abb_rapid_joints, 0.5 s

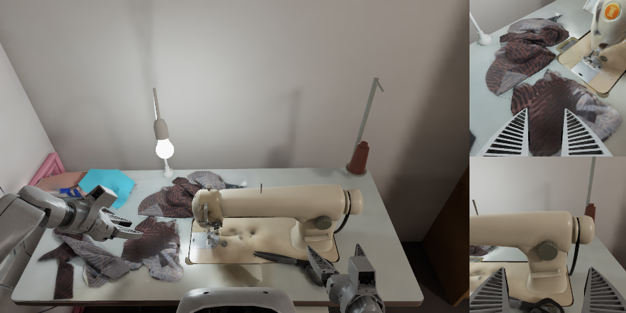R joints -144 3 8 -167 5 -23 6, 355 -247 177, 93 3 -36, 2 -100 -1, 119. L joints 89 72 -23 -118 -38 57 -49, 474 326 108, 41 -41 -82, -71 -71 0, 50. Camera -132 -7 942, 75 2 -67, 0 -100 -2
T_ROB_R: MoveAbsJ [-144.4,3.1,7.8,-166.6,5.3,-23.2,6.5], vmax, fine, tool0;
T_ROB_R: g_MoveTo 119.1;
T_ROB_L: MoveAbsJ [88.7,72.1,-22.9,-117.8,-37.7,56.6,-48.6], vmax, fine, tool0;
T_ROB_L: g_MoveTo 50.1;

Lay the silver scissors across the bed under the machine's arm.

T_ROB_R: MoveAbsJ [-133.2,-5.2,26.7,-168.6,13.2,-43.5,20.6], vmax, fine, tool0;
T_ROB_L: MoveAbsJ [88.8,72.1,-23.0,-117.9,-37.6,56.7,-48.5], vmax, fine, tool0;
T_ROB_L: g_MoveTo 49.8;
